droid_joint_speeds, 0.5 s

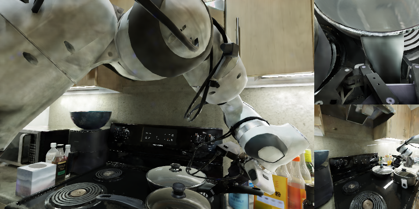R joints -50 42 14 -87 36 108 56, 608 -275 73, 25 67 -70, 93 -36 0, 50. Camera -24 -300 351, 92 38 7, 38 -93 2

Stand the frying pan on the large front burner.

[0.01, 0.01, -0.01, 0.02, 0.00, -0.02, 0.00, 0.89]
